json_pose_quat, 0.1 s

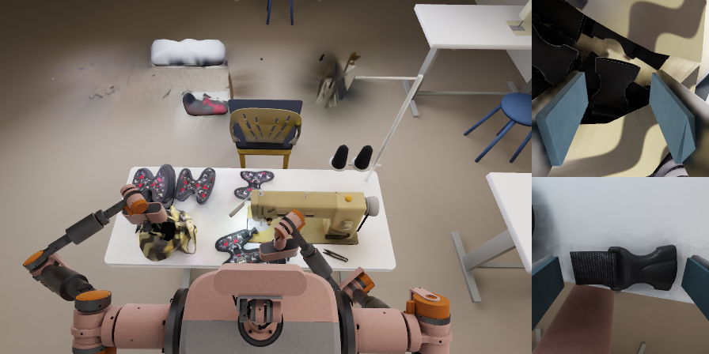R 308 -56 20, 0 0 -100, 20 -98 0, 77. L 424 452 71, 0 0 -100, -10 100 0, 39. Camera -94 -8 1276, 54 0 -84, 2 -100 1
{"right": {"position": [0.308, -0.056, 0.020], "rotation": [0.002, -0.995, -0.101, 0.002], "gripper": 0.077}, "left": {"position": [0.424, 0.452, 0.071], "rotation": [0.002, 0.049, -0.999, 0.002], "gripper": 0.039}}

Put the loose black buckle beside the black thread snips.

{"right": {"position": [0.308, -0.056, 0.012], "rotation": [0.002, -0.995, -0.102, 0.001], "gripper": 0.038}, "left": {"position": [0.424, 0.452, 0.066], "rotation": [0.004, 0.048, -0.999, 0.000], "gripper": 0.038}}
